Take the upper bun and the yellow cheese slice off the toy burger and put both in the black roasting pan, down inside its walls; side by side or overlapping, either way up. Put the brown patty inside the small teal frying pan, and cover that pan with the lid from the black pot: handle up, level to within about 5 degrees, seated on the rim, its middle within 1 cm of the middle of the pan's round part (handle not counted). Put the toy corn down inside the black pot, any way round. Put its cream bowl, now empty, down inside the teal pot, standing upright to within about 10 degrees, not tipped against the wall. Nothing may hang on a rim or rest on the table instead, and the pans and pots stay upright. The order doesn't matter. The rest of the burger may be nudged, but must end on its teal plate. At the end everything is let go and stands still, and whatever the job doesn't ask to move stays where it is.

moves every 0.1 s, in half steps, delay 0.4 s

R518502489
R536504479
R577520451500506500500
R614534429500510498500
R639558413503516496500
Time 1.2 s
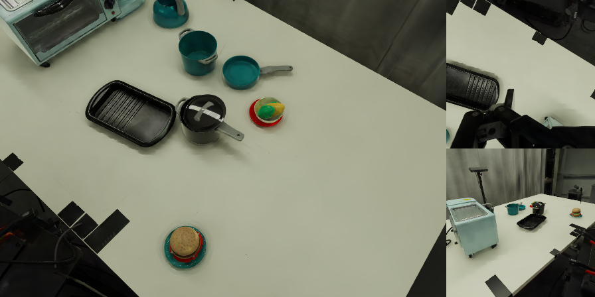C563 R364607359498600491401499515088e319533255

R648574408505520497500
R644592407505522497500
R640600411505524495500
R635610416505526495500
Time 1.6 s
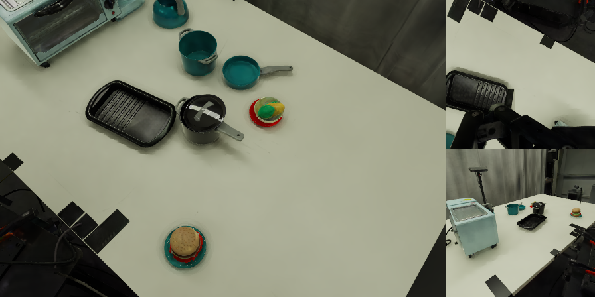C563 R372608354497599490402499519088e319533254

R632616420503526494500
R630620421503528494500
R632622422503530494500
R632624422501530494500
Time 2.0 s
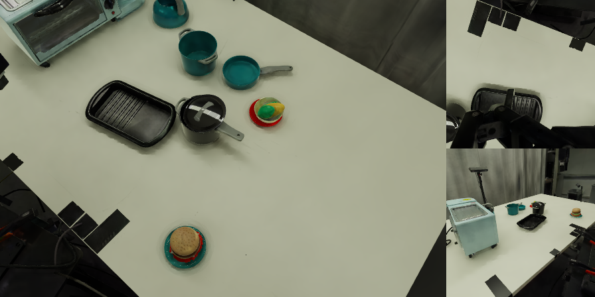C563 R396622339496600493406499534088e320533256

R634626422501530496500
R634628422501530496500
R635630426503530496500
R639626427503530496500
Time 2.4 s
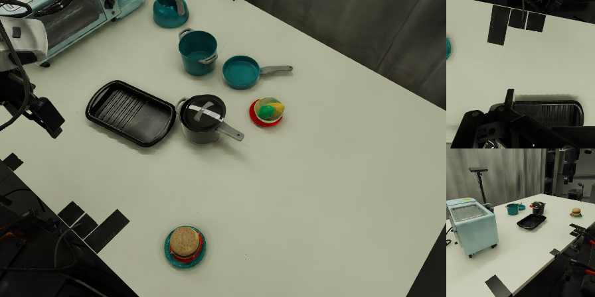C563 R415640327497600496413499549088e327531263

R645626428501530496500
R652624425500528498500
R656624423498524498500
R658618422498520498500
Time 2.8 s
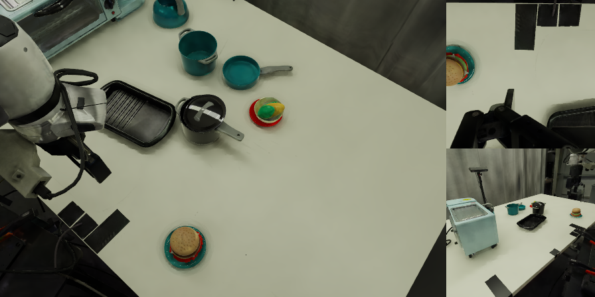C563 R432659314498600498423500564088e341532275

R658610422499518496500
R633584440501512496500
R610562457501508496500
R574534481
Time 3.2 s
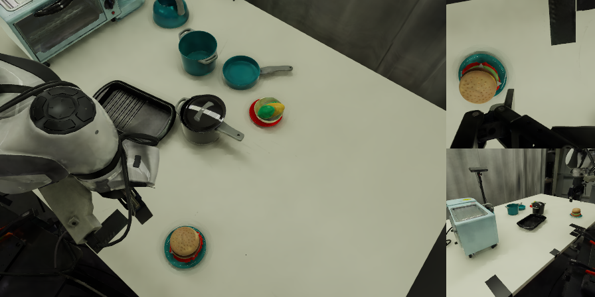C563 R451676302498600500434499575088e359538290

R547514499
R527502510
R516496513
R513494508
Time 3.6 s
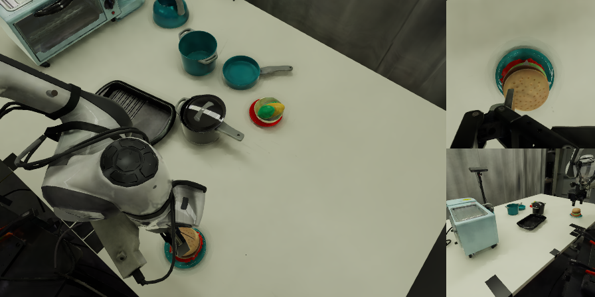C563 R468689291499600498440501580088e375549297

R508496503
R504500499
hold
hold
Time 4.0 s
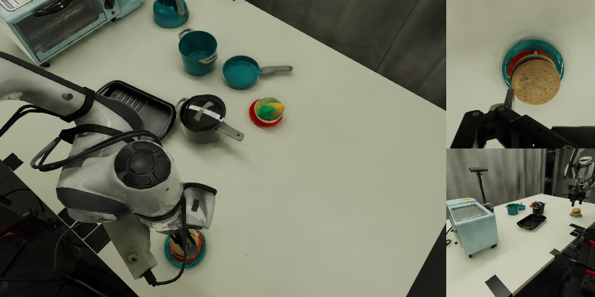C563 R471690292500600498440501580088e378552298

hold
hold
hold
hold
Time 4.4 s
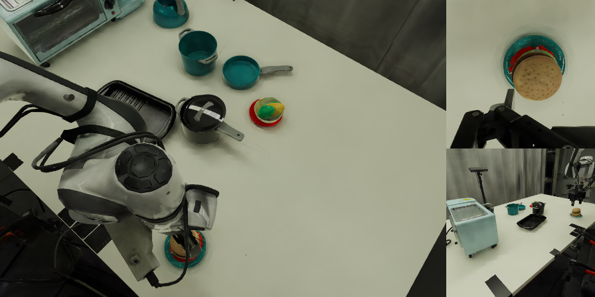C563 R472689292501600500440501580088e379552297

hold
R506514491500500502494
R511528481500500502494
R511552481
R506568485
R506564491
R507554495
R512532498499498494500
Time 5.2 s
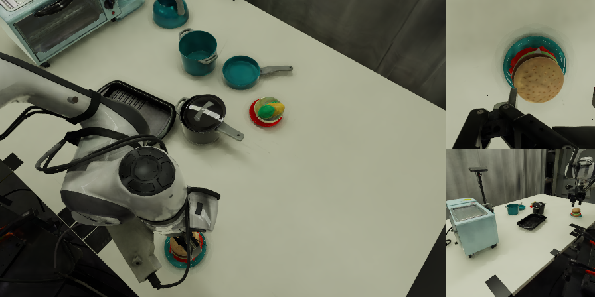C563 R472691291499600500440500580082e380554297

R512514498499500494500
R513502496499500492500
R513498496499500492500
R511498496499500494500
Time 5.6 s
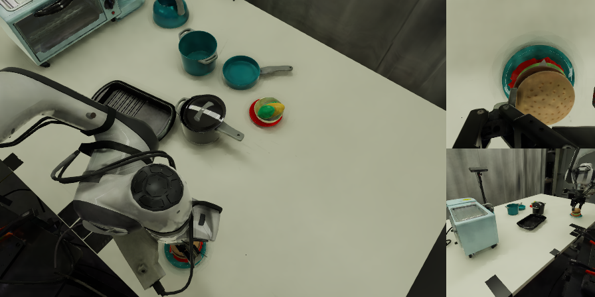C563 R471700290496600500440498580082e385558298

R509498497499500494500
R507498497
hold
hold
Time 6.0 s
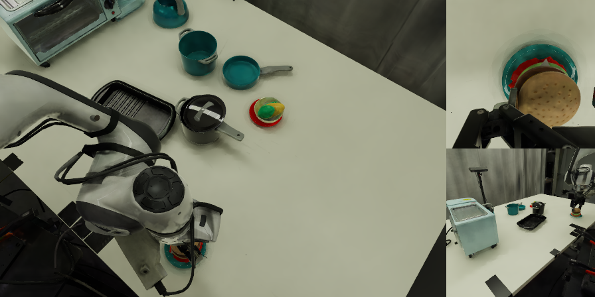C563 R472702290497600500440498580082e386559298

R494500499
R494502499
R494500499
R496500499
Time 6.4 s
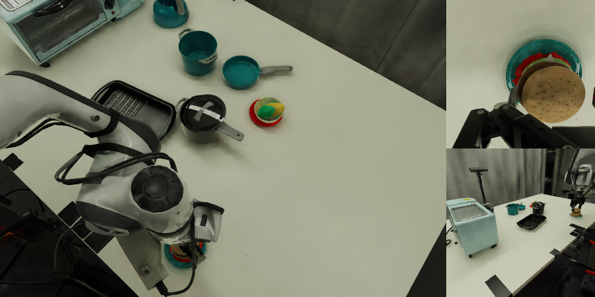C563 R474701290499600500440500580082e386559298

hold
hold
hold
hold
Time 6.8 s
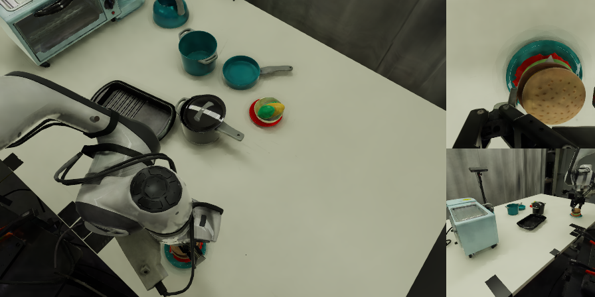C563 R473702289500600500440500580082e386559298

R498498500500500500460
R498498500500500500460
R498498500500500500460
R498498500500500500460
R498498502500500500460
R498498502500500500460
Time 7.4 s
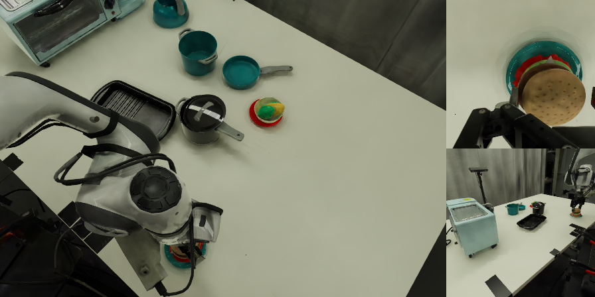C563 R473702289499600500440500580075e386559298

R498498502500500500460
hold
hold
hold
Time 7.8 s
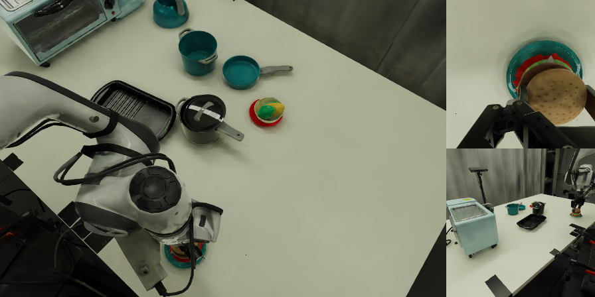C563 R473702289500600500440500580061e386559298

hold
R500484502
R500468502
R487444532
R474426561
R452426602497504504490
R433434631497506506490
R422450648497510506490
R420464649495510505490
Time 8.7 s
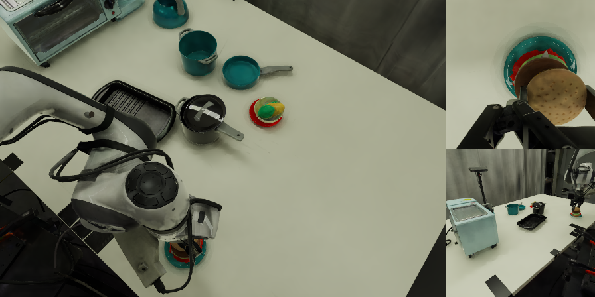C563 R473698292501600501439500580061e383557298

R422476646495512505490
R427482640493512505490
R431488639493512505490
R433494639493514503490
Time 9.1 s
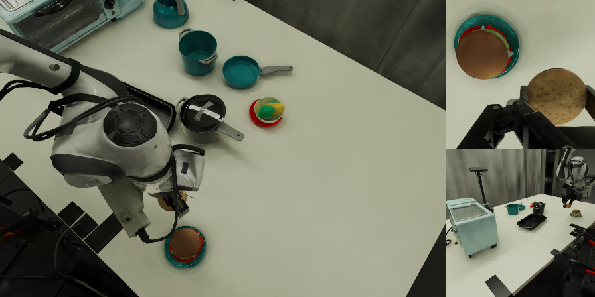C563 R467690310502600502440499580061e375551302

R435500642493512503490
R439504644493512503490
R449512642493512503490
R458520637493510503490
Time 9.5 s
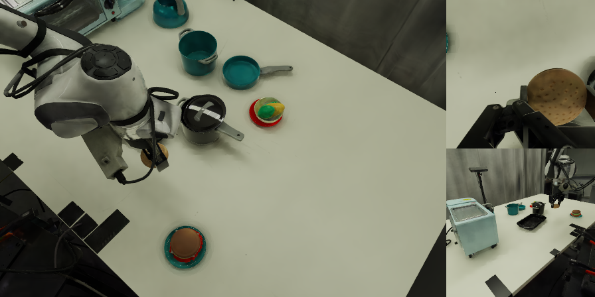C563 R455687336501600502442499581061e367548308

R475528605491510503490
R490532577491508503490
R508528540489508502490
R518520515489506502490
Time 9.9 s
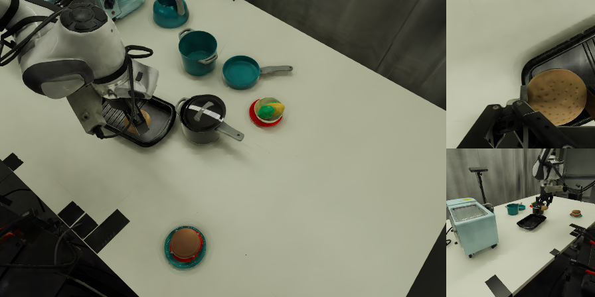C563 R441687362501600503445497584061e361549315

R520512503491506503490
R518508499491506503490
R516508499491506503490
R516508499491506503490
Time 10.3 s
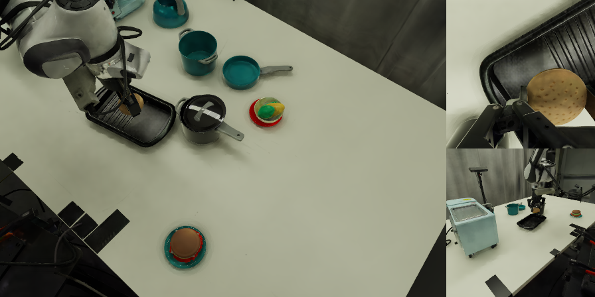C563 R436690375500600503447497584061e359552320

R518508499494504501490
R514506500
R508504499
hold
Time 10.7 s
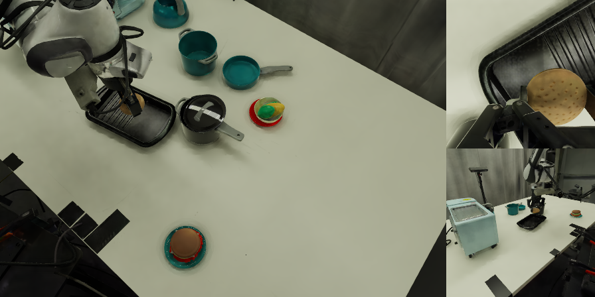C563 R437690375500600502448498585061e360553321

hold
hold
R498496500
R496496499
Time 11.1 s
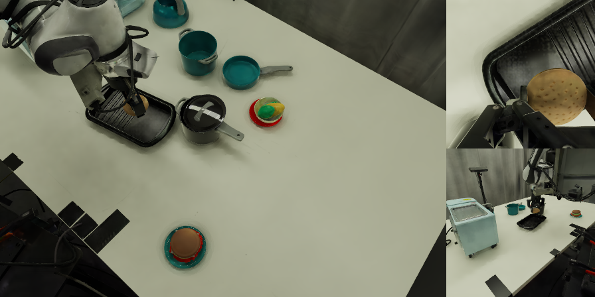C563 R439691375500600500449500586061e361555322

R496496499
R496498499
R496498499
R496498499
R496498499
R501514506
R506532515
R506564515
R507592517
R510606516
R514608514
R514588514
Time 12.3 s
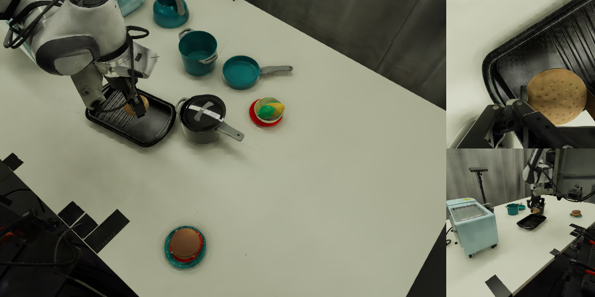C563 R439692375499600499449500586061e361555323

R516566517507500497490
R515540519507500497490
R515522519509500497490
R513514518509500497490
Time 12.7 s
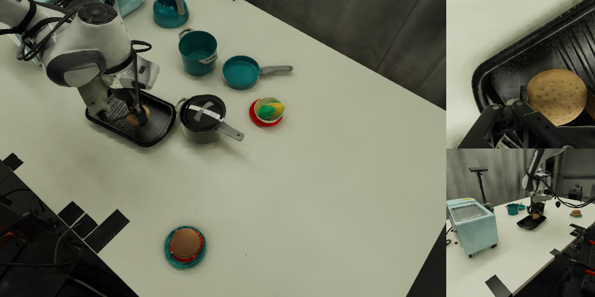C563 R438705374498600497449502586061e364562327

R512512516509500497490
R510514514508500499490
R510514514506500499490
R509514509
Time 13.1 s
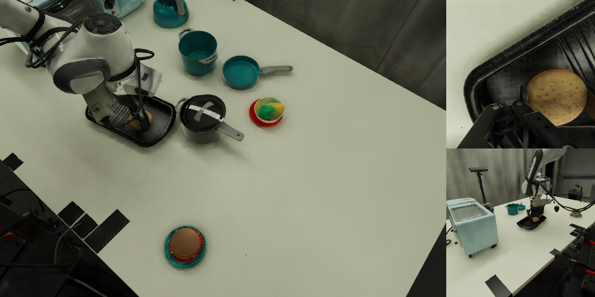C563 R438710375499600496449503586061e366565329

R507510507
R503506505
hold
hold
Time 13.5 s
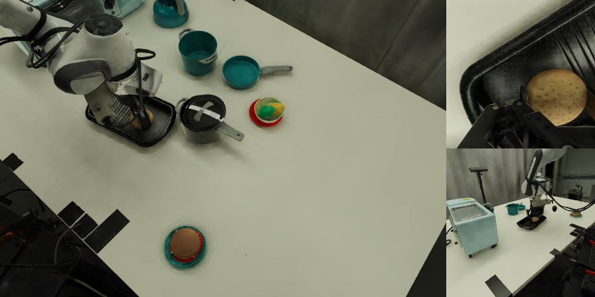C563 R439710376499600498449501586061e367566329

hold
hold
hold
hold
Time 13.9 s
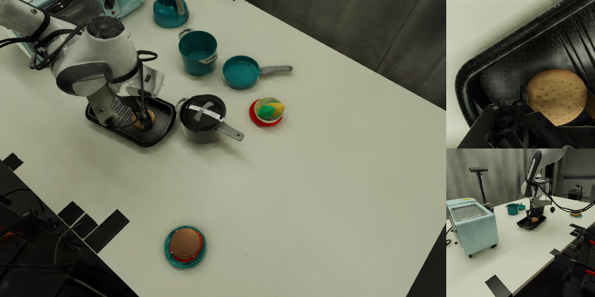C563 R440712377499600499449500586061e367567330

R498498498500500500514
R498498498500500500513
R498498498500500500513
R498498498500500500507
hold
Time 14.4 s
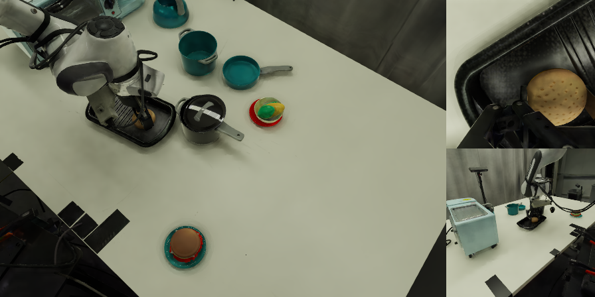C563 R440711377500600499449500586061e367567330

hold
hold
hold
hold
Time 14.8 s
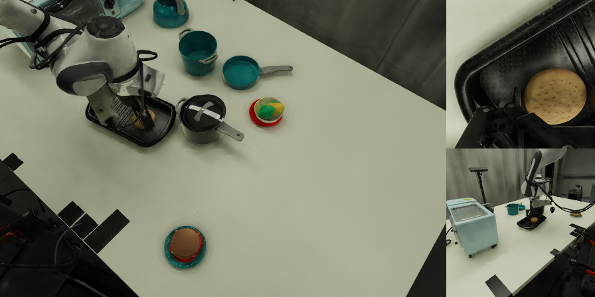C563 R440711377500600499449500586074e367567330

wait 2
R499480496
R499462494
R512436459500506500500
R522416423500512500500
R536414376498522502512
R538420346497528504512
R539436330497534506510
R537448328499538508500
R537460332499542508500
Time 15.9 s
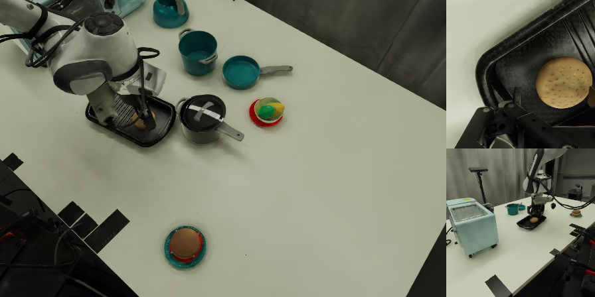C563 R443706374501600501451500587074e367564328

R538466336501544506500
R539474340501546506500
R541478344501546506500
R543486345501544506500
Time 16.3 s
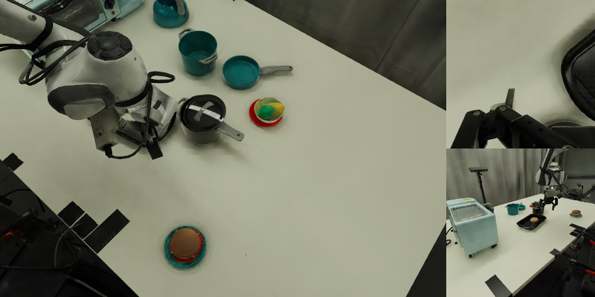C563 R454696347502600500469501595086e368555317

R546490347501544506500
R547500356501538504500
R550508362501534504500
R543516395499524504500
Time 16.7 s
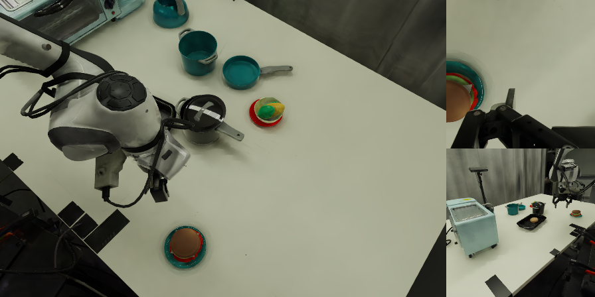C563 R463692320502600500491501600086e372552309

R538520425499516506500
R528520466499508506500
R521516493
R515510506
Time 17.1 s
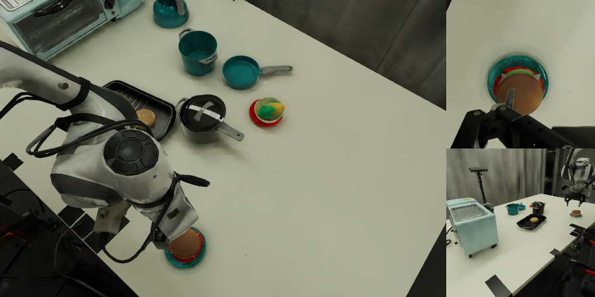C563 R468691299502600500509500600086e376552302

R513508510
R511506510
R509506509
R509506507
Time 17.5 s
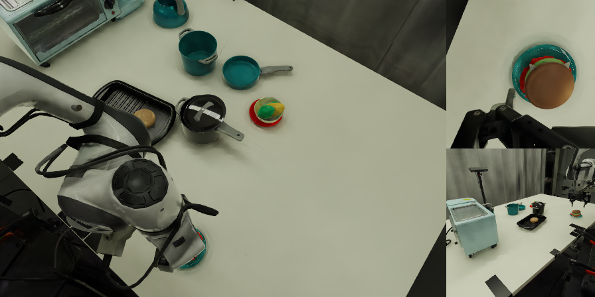C563 R472693288501600500516500599086e380554300

R508504503
R504504501
hold
hold
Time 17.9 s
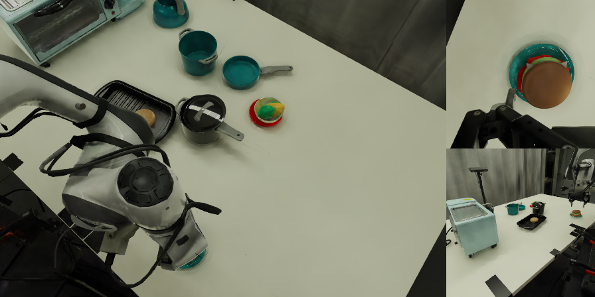C563 R473694289500600501516499599086e381555300

R498496498
R498496498
R498496498
R498496500
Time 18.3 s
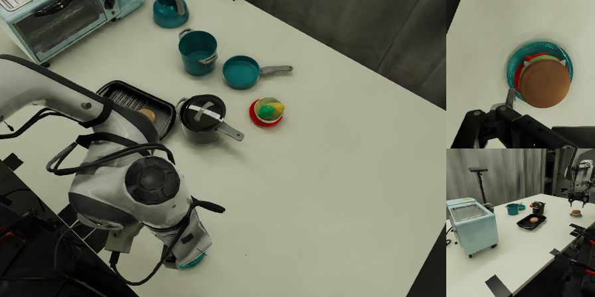C563 R474695290499600500515500599086e382557301

hold
hold
hold
hold
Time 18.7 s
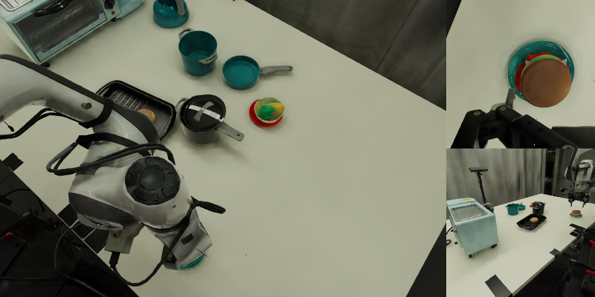C563 R474694289499600500515500599086e382557301

hold
R502512500
R508526499
R508544499
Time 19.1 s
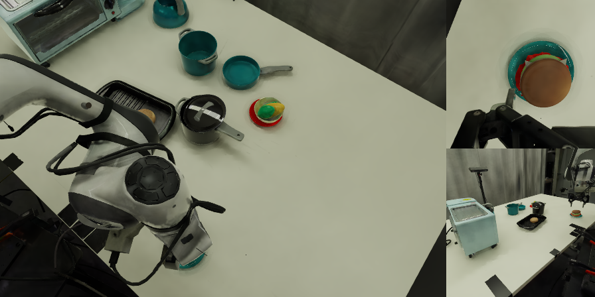C563 R474694289499600500516500599086e382557301

R508558499
R510558500
R512552498
R517536497499496494500
R519524497501494494500
R519516497501494494500
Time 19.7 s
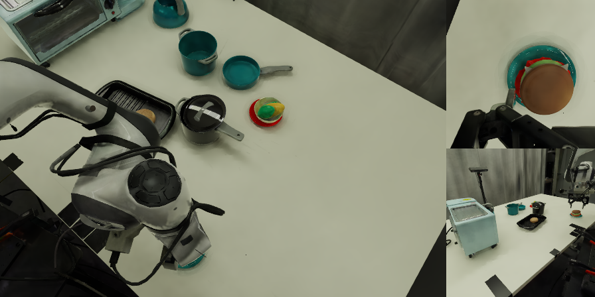C563 R473697290498600500517500598086e383558302

R519512497501494494500
R519512497501494494500
R517512497501494494500
R513512496501496494500
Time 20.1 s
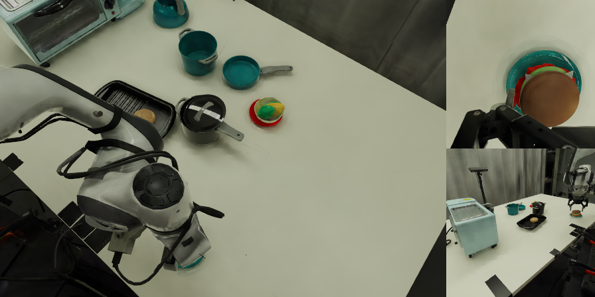C563 R472702290497600499518501598086e385561303

R509510497
R504506499
hold
hold
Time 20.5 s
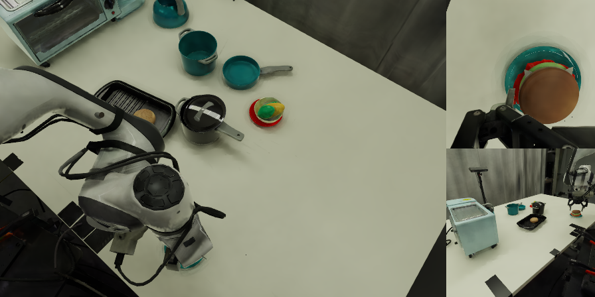C563 R473703290498600500516500599086e385561303

hold
hold
hold
hold
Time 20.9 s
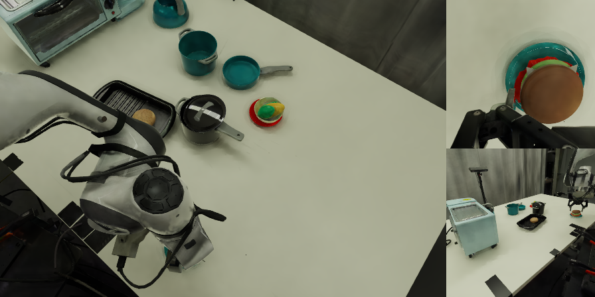C563 R474704289500600500516500599086e386562302

R498498500500500500460
R498498500500500500460
R498498500500500500460
R498498500500500500460
R498498500500500500460
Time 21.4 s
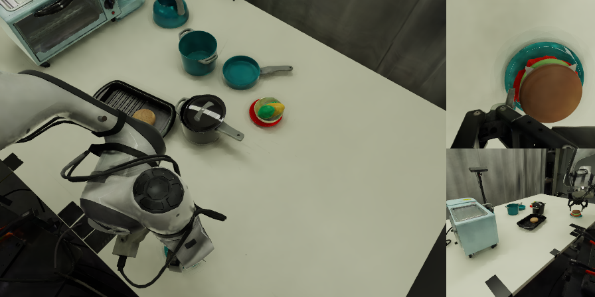C563 R474704289500600500516500599085e386562302

R498498500500500500460
R498498500500500502460
hold
hold
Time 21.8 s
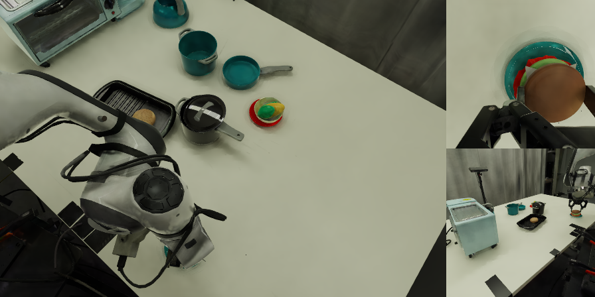C563 R474704289500600500516500599067e386562302

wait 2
R498482502
R497466504
R506440537504504499490
R513418573507508497490
R520410619513514496490
R525412648517520495490
R527424664521524493490
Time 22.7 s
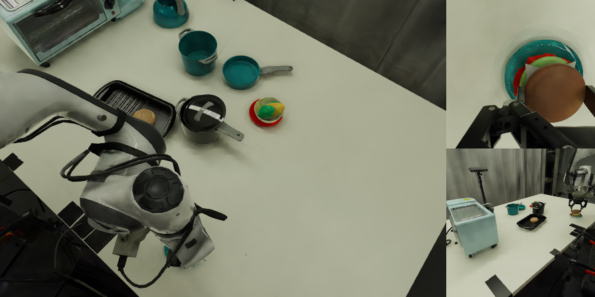C563 R475702290501600500515500599067e385561302

R530436669524528490490
R532448671528532490490
R538452670530534487490
R544458669531538485490
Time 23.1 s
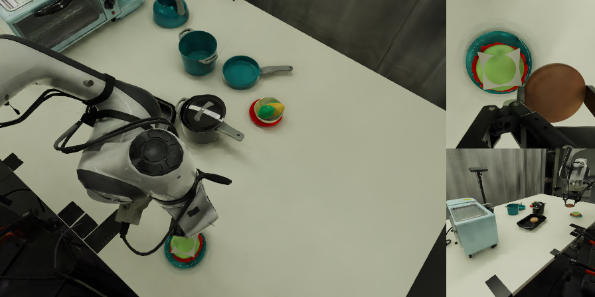C563 R480690306506600507520492598067e381557304

R548462670531538483490
R550468672531540483490
R554476673531540483490
R555486675531540483490
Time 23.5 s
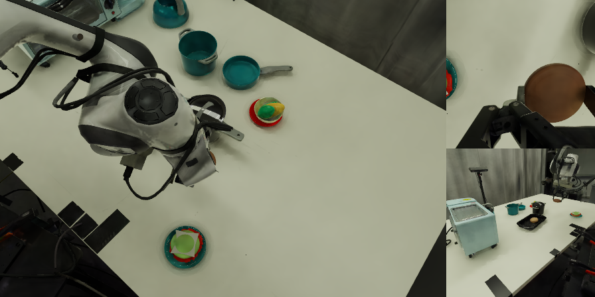C563 R484682330512598518530479593067e377556307

R559494675531538483490
R561502676531538483490
R565508678531538483490
R567518681529536484490
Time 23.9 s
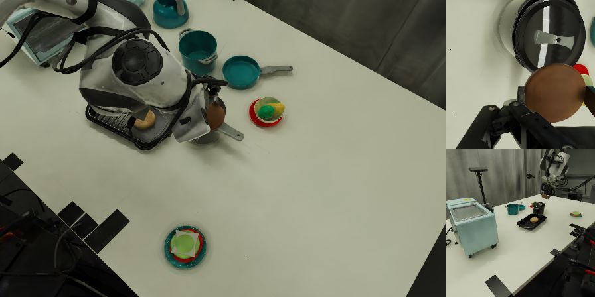C563 R490674360527591533544458580067e376558313

R568528683527534484490
R566550672525530486490
R565570662523526485490
R554578618516520486490
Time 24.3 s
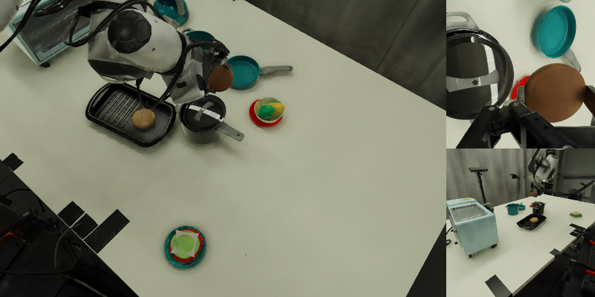C563 R496671386540582541551443564067e377567321

R546578580512514488490
R536556544507510491490
R529528523505506493490
R524506514503504494490
